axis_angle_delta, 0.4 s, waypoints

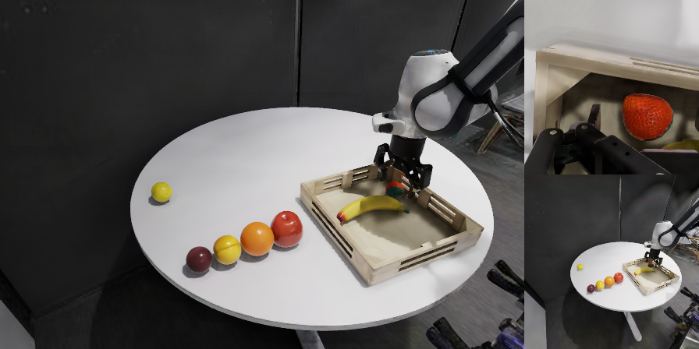R 556 -115 25, -1 0 -100, -100 7 1, 88. Camera 199 536 531, 69 -45 -56, -56 -82 -3

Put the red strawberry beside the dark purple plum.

position: 0.3 -0.1 -0.4; rotation: 0.15 -0.81 -0.57 0.2; gripper: 3.4
